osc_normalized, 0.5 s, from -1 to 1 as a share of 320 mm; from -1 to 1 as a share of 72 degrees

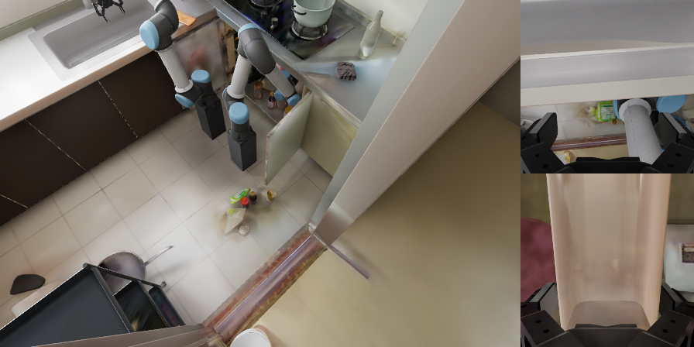R 598 -135 80, 97 25 0, 25 -97 0, 85. L -247 527 496, 5 -46 -89, 100 -4 8, 85. Camera -623 -1073 1486, 30 33 -89, 75 -66 0

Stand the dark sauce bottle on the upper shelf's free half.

[-0.115, -0.026, 0.002, 0.000, 0.000, 0.000, -0.99, 0.000, 0.000, 0.000, 0.000, 0.000, 0.000, -1.00]
